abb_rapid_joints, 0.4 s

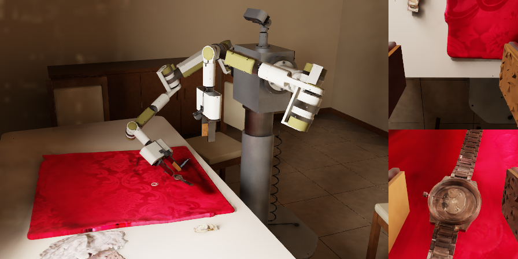R joints -28 89 -31 132 80 -112, 439 27 36, -50 66 -56, 80 60 -1, 52. L joints -22 35 -110 -107 102 -57, 416 374 332, 1 1 -100, 0 -100 -1, 52. Camera 943 1678 867, -32 -88 -34, -94 34 0
T_ROB_R: MoveAbsJ [-27.7,88.8,-31.0,132.4,80.1,-111.7], vmax, fine, tool0;
T_ROB_R: g_MoveTo 52.1;
T_ROB_L: MoveAbsJ [-21.6,34.9,-110.3,-107.5,102.1,-57.1], vmax, fine, tool0;
T_ROB_L: g_MoveTo 51.6;

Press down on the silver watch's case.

T_ROB_R: MoveAbsJ [-28.2,89.7,-29.4,132.4,80.4,-112.5], vmax, fine, tool0;
T_ROB_R: g_MoveTo 30.7;
T_ROB_L: g_MoveTo 30.3;
